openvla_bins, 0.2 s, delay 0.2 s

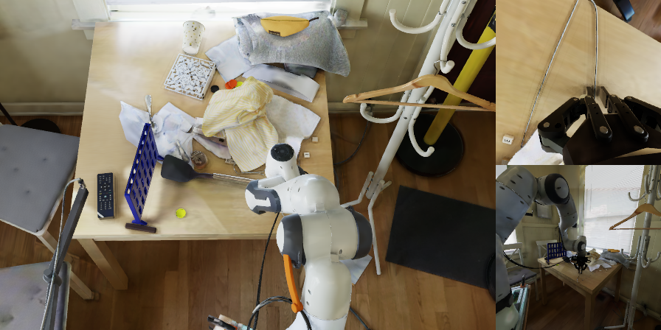R 93 118 1979, -1 45 89, -90 39 -21, 20. Camera 1835, 0 -45 -89

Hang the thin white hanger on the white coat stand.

128 128 128 127 128 128 1
